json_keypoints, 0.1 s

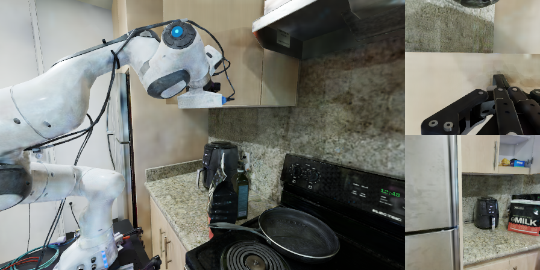R 395 -211 624, 73 63 -27, -65 76 -1, 0. Camera -43 -743 558, 61 78 -14, 79 -62 0
{"arm": {"points": [307.0, -285.6, 655.5, 401.7, -218.4, 623.8, 388.4, -202.9, 623.5]}}

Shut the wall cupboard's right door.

{"arm": {"points": [327.3, -231.2, 652.3, 427.3, -171.7, 621.5, 415.5, -155.2, 621.6]}}
